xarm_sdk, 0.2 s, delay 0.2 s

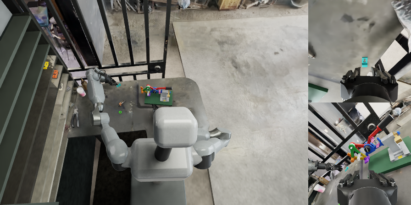R 440 28 133, 86 39 -34, 8 -74 -66, 26. L 717 362 52, 31 -40 -86, 84 54 5, 35. Camera -184 39 1283, 49 -1 -87, -2 -100 0
right.set_servo_cartesian([439.5, 28.5, 133.5, -116.9, -42.1, -46.5])
right.set_gripper_position(248)
left.set_servo_cartesian([716.9, 362.1, 52.4, 176.4, 30.2, 121.1])
left.set_gripper_position(334)

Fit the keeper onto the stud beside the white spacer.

right.set_servo_cartesian([439.2, 28.5, 132.9, -116.8, -41.8, -46.6])
right.set_gripper_position(255)
left.set_servo_cartesian([718.7, 359.0, 48.7, 176.3, 30.2, 121.0])
left.set_gripper_position(345)
